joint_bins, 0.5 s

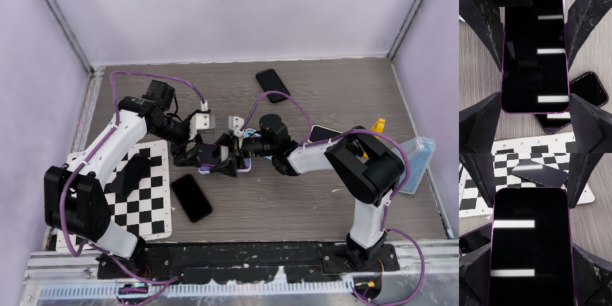R joints 40 106 48 46 -49 -8, 266 81 119, 1 99 -13, 100 -1 -3, 75. L joints -19 87 72 -57 43 63, 265 117 157, -1 -72 -70, -100 0 2, 71. Camera -202 12 948, 50 3 -86, -2 -100 -4

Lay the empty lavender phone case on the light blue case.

119 120 118 126 119 125 208 145 129 133 107 137 152 172
